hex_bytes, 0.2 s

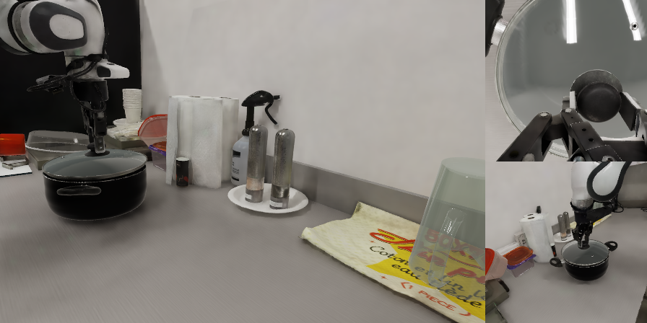R -353 174 748, 2 100 4, -62 -2 79, 44. Camera 329, 1 25 97, 100 -5 0

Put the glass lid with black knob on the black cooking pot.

82D7E7823800800800F1A
